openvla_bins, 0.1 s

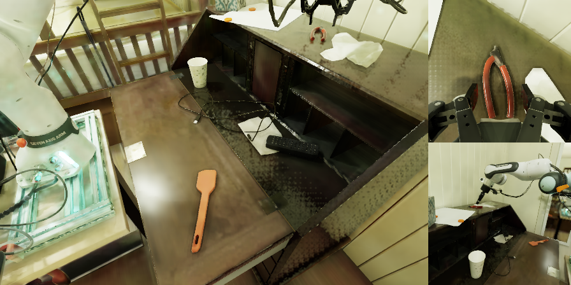R 337 -376 649, 30 34 89, 87 29 -40, 63. Camera 534, -7 -69 -72

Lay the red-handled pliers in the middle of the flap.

128 129 130 128 128 128 181
